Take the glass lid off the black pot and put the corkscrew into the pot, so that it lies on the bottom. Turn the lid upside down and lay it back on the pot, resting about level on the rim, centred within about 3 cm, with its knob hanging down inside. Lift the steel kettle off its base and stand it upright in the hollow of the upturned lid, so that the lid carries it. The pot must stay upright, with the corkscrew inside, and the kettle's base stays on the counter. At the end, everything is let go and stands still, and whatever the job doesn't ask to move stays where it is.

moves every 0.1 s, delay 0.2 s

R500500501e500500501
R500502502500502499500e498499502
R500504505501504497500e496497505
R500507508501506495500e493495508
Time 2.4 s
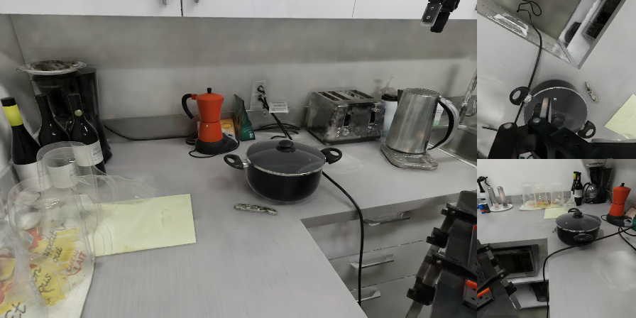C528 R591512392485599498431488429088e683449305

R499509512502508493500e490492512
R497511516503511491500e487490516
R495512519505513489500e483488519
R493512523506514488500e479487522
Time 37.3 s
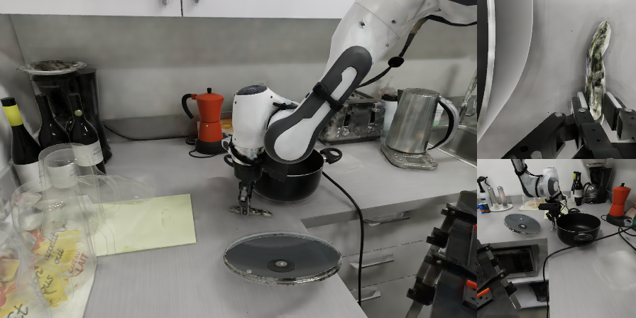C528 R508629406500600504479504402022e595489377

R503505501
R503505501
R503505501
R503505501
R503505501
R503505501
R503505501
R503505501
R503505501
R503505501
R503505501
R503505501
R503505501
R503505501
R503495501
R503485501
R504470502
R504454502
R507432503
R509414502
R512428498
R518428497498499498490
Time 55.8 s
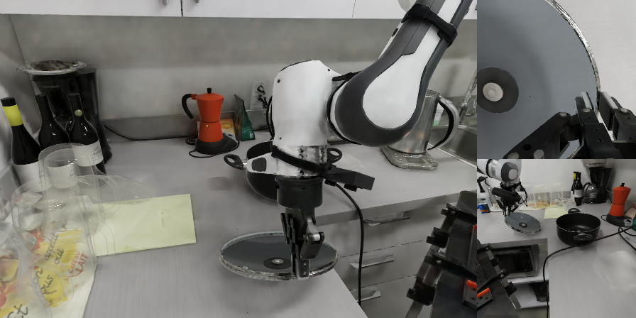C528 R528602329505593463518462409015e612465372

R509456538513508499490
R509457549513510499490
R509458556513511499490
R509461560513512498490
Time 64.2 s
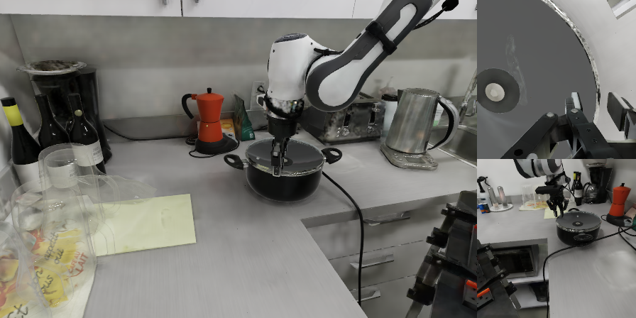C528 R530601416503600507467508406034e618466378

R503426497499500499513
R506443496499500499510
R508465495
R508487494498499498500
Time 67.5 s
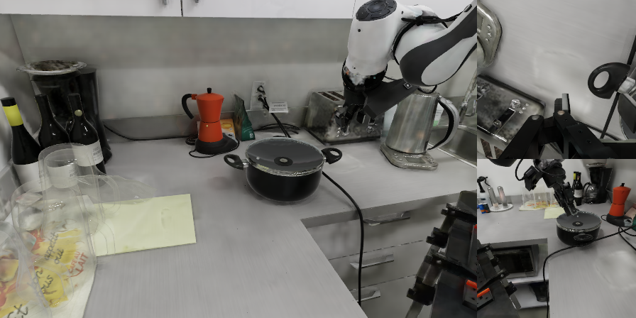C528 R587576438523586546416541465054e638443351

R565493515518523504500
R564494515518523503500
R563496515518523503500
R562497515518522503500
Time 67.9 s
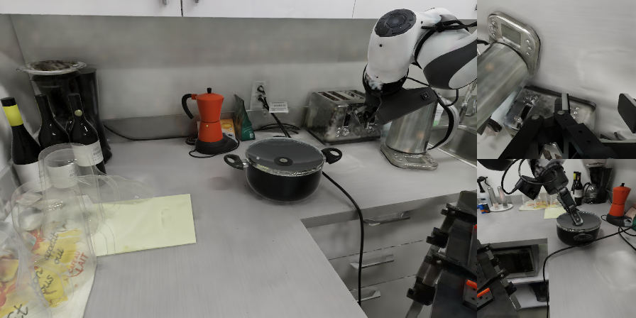C528 R606575445533578553410543493054e641442349

R562500515518522503500
R561502516517522503500
R560505516517522504500
R559508517517522504500
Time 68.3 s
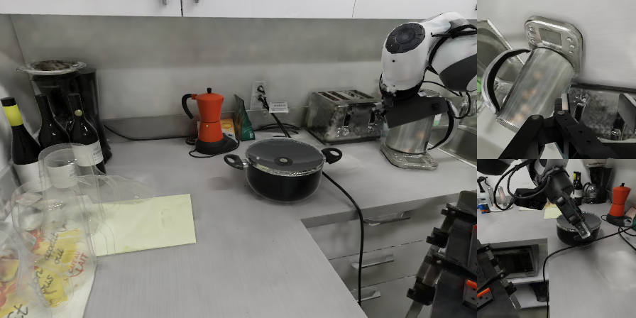C528 R626573451546568557412541523054e643442350

R559509519517522503500
R558509521517521503500
R557510523516521503500
R557510524516521503500
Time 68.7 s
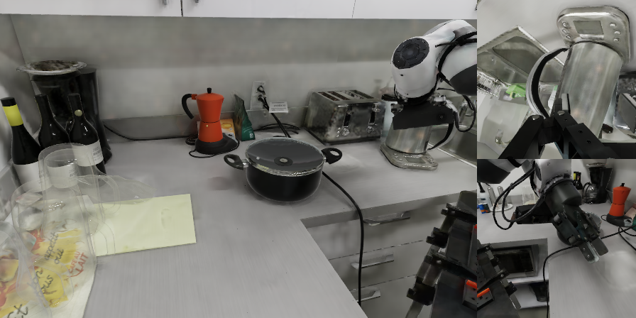C528 R646573455559560554420533550054e644444355

R557510525517521503500
R557511525517521503500
R538510519512514503500
R519509513508507502500
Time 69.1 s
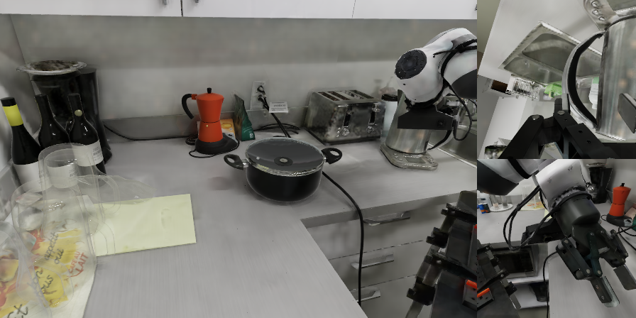C528 R665574461571552548435523572054e646447363

R505507508505502501500
R498504504503500501500
R497503503
R497502502
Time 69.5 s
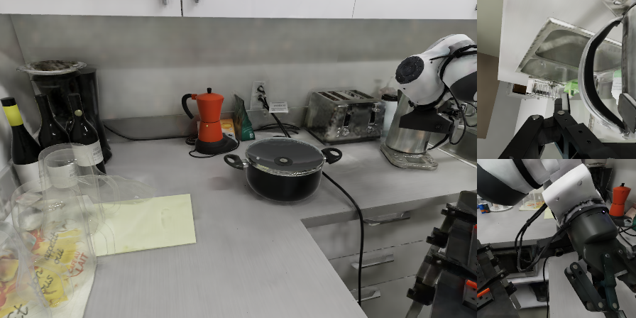C528 R673576465575550544442517580054e646449368

R497502501
R498503500
R499502500
hold
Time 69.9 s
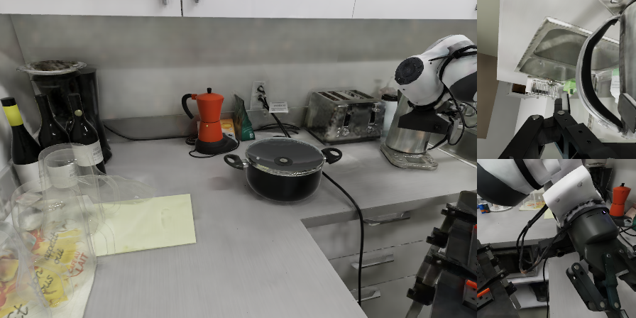C528 R672576465575549545442515580054e646449368

hold
hold
hold
hold
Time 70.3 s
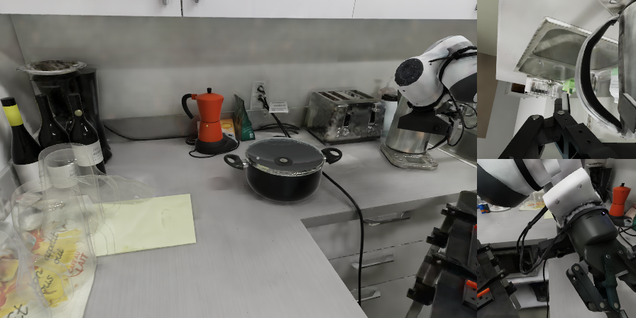C528 R672577465575549545442515580054e646450369

hold
R510506509499500500500
R521510518499500499500
R527513524499501498500
R531518529
R533522531498502499500
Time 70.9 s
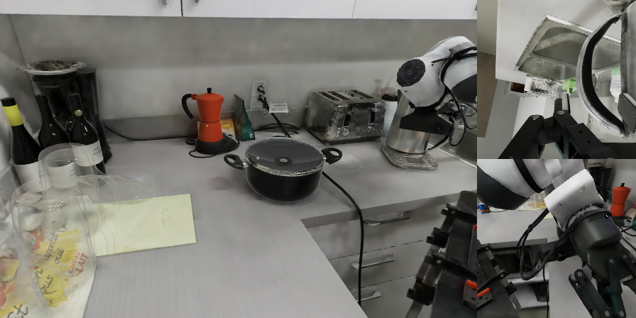C528 R675577467575549545442515580054e646451370

R528521528
R528522526
R527521524
R524519521
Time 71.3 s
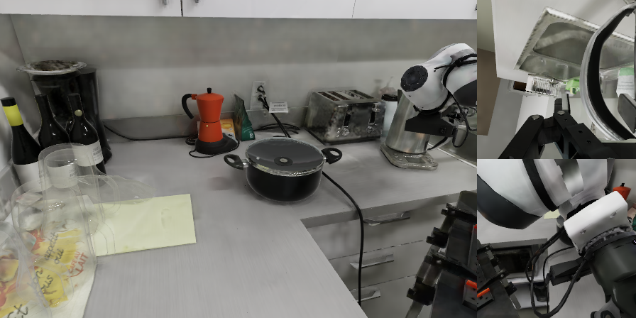C528 R685581474576548544443517581054e648455377

R521518519
R518516516
R515514514
R512512512
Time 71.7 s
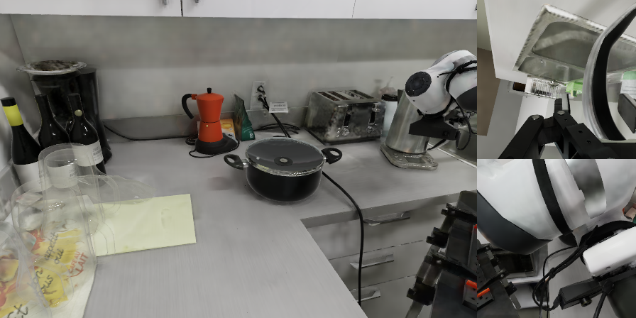C528 R692586479577548543444518581054e650459383

R509510510
R508508509
R508508509
R508508509
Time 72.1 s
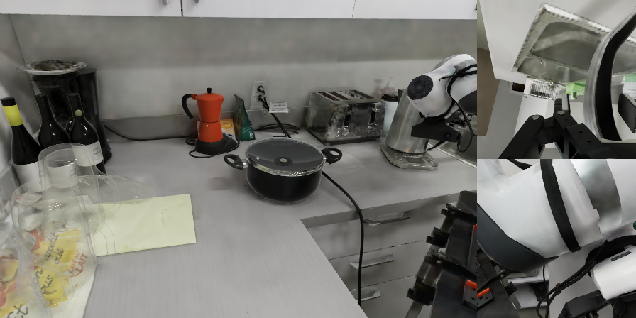C528 R695589481577548543444518580054e651462385

R509508508
R507508507
R505506506500500501460
R503505505500500501460
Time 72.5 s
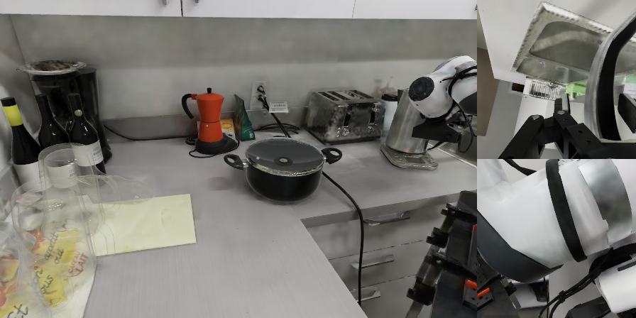C528 R697590482577548543443518580054e651463387

R502504504500500501460
R501503504501501501461
R501503503501501501471
R502503503500501500473
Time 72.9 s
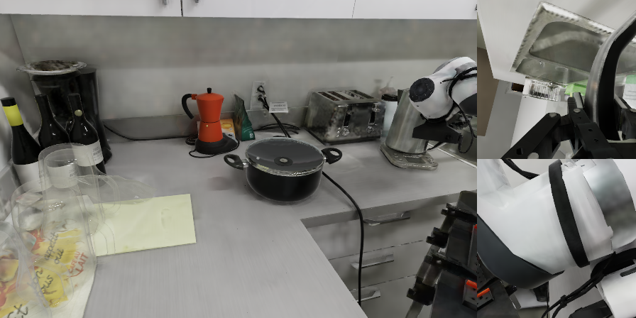C528 R698590483577548543443518580028e651464388

R502503502500501500473
R502503502500501500473
R501503501
R501503501
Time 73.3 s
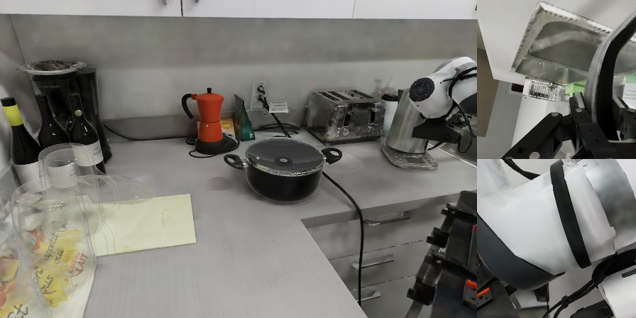C528 R698590483577548543443518581027e651464388

R501503501
R501503501
R501503501
R501503501
R501503501
R501503501
R501503501
R501503501
R501503501
R501503501
R501503501
R501503501
R501503501
R501503501
R501503501
R501501501
R500500501
R499496499500502500490
R498492498500504500490
R495486496500507500490
R493480494499509500490
R491473492499509498490
R490467491499510497490
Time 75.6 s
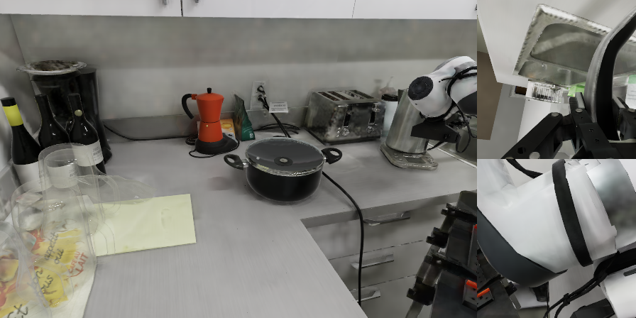C528 R698590483577549541446516583027e651464388

R489462490499510497490
R488457489499510496490
R486455488500510496490
R484454487501510496490
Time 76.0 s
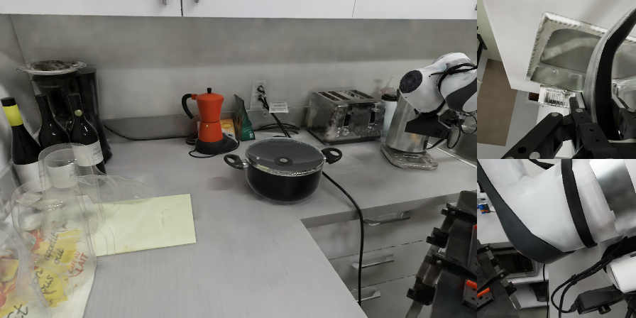C528 R695589482580551533454516587026e650464387

R485455489502509496490
R486456491502507496490
R491458494503505496490
R495459496503504496490
